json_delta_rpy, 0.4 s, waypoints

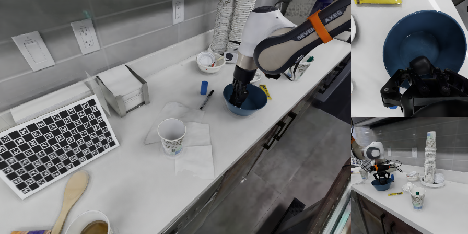R 547 36 38, -1 0 -100, -74 67 1, 47. Camera 267 607 556, 52 -44 -73, -64 -77 1

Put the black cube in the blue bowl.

{"arm": {"position": {"x": -1.5, "y": -0.8, "z": 4.2}, "rotation": {"roll": -0.2, "pitch": -0.8, "yaw": 0.0}, "grip": 0.09}}
